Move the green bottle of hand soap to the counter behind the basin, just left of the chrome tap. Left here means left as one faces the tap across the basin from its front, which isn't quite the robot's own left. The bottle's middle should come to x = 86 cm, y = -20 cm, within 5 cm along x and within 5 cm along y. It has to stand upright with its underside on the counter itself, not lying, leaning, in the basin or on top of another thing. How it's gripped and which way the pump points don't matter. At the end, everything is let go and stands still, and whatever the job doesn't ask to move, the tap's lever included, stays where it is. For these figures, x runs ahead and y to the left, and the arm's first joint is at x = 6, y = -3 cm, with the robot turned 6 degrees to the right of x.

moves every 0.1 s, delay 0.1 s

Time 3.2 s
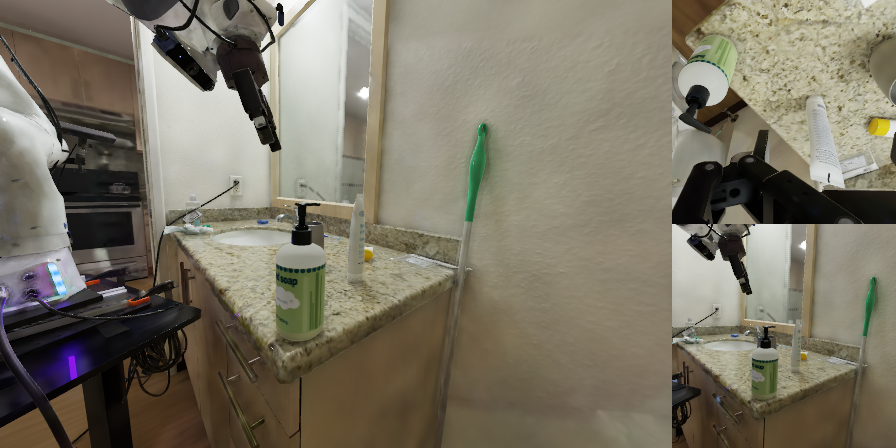C509 R474483356534594505491498600089e335399355

R517512438499507498500
R515516447499505498500
R514518457499504499500
R511518477
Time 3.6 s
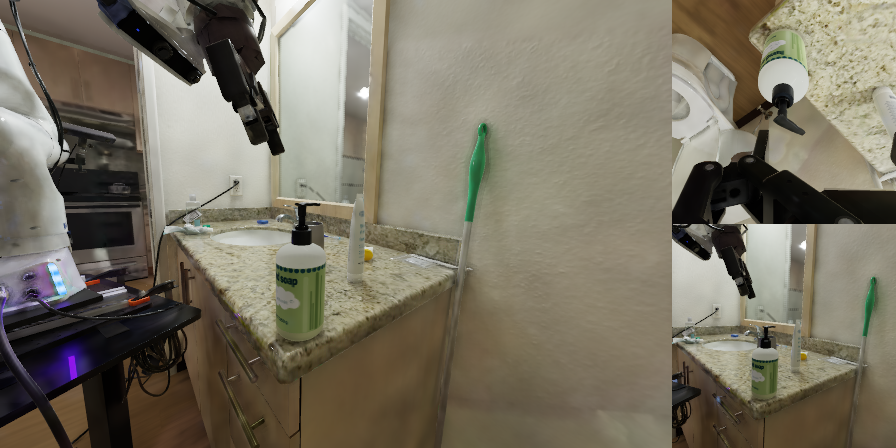C509 R480488332537593501500499600089e344398358

R510517487
R506509499
R503503499
R501497500
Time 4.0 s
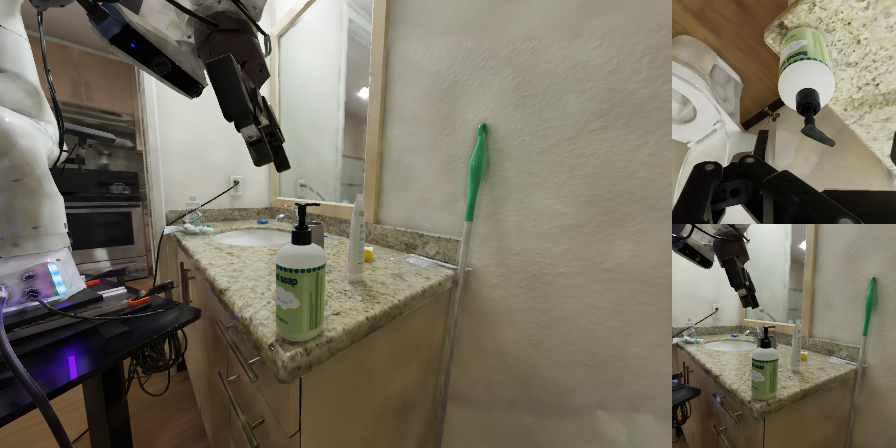C509 R483494327537593500501500600089e351399361

R500498500
hold
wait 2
R503509499
R507519497
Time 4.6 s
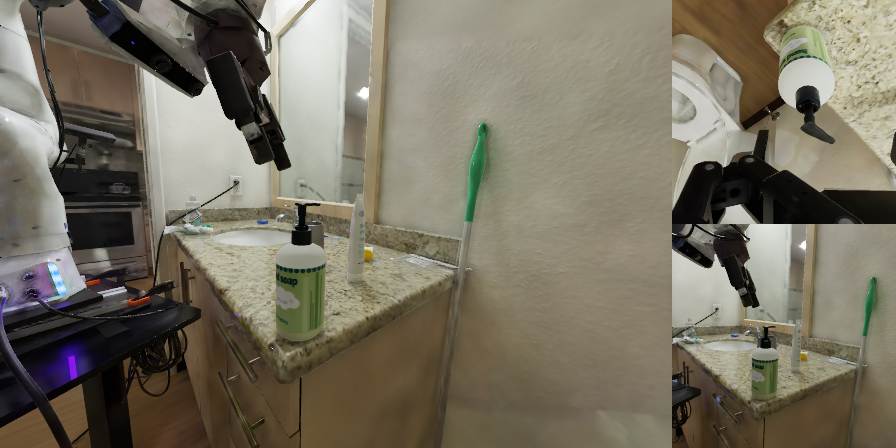C509 R483493327537593500501500600089e351399361

R513533495499501500486
R518539496498501499486
R517536498499500499479
R514530498500500499490
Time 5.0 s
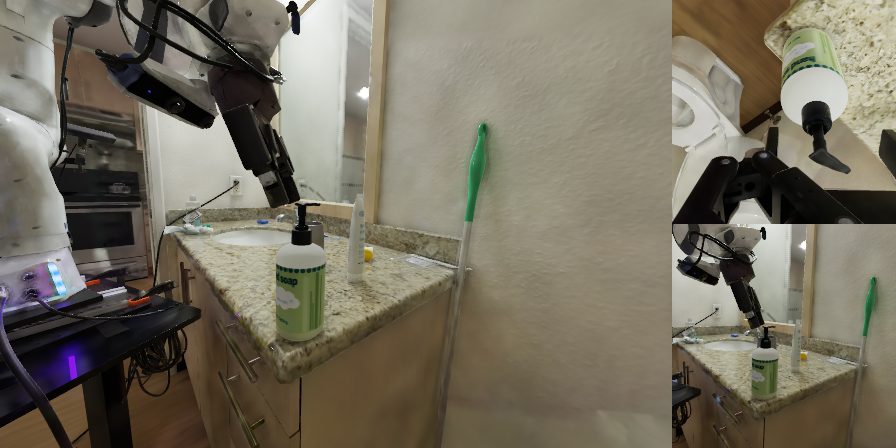C509 R487505326537593499501500600076e362401369

R510519498501500500491
R508514498
R504507499
R502503499
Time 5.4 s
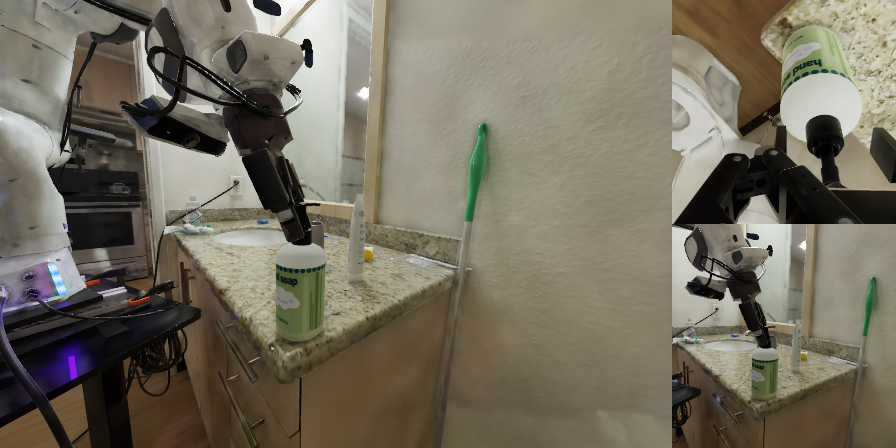C509 R491514326537593500501500600065e372405374

hold
hold
hold
hold
R500500499500500500460
